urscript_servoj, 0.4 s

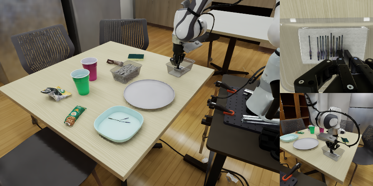R joints -37 30 6 -130 -10 161 -6, 453 -261 26, 0 0 -100, 32 95 0, 10. Camera 215 790 583, 35 -74 -58, -91 -42 -1
servoj([-0.6464, 0.5274, 0.0984, -2.2764, -0.1688, 2.8024, -0.1046])
rq_move(227)

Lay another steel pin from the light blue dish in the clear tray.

servoj([-0.6839, 0.4232, 0.1397, -2.3036, -0.1491, 2.7197, -0.1712])
